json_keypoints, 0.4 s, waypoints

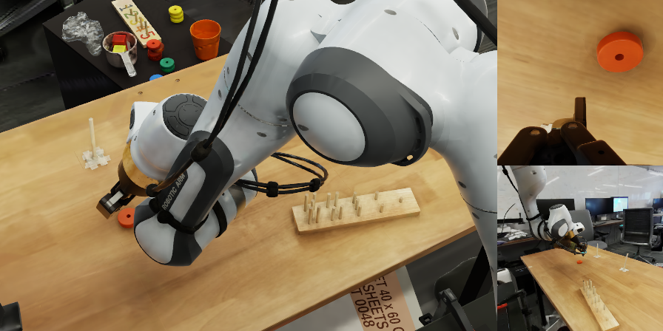R 597 303 64, 44 22 -87, -44 90 0, 56. Camera -156 437 1003, 59 -28 -76, -44 -90 0
{"arm": {"points": [543.8, 277.1, 168.2, 614.0, 269.5, 64.0, 580.4, 337.4, 64.0]}}

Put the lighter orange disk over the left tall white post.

{"arm": {"points": [541.5, 275.8, 118.7, 611.7, 267.9, 14.6, 578.0, 336.2, 14.5]}}
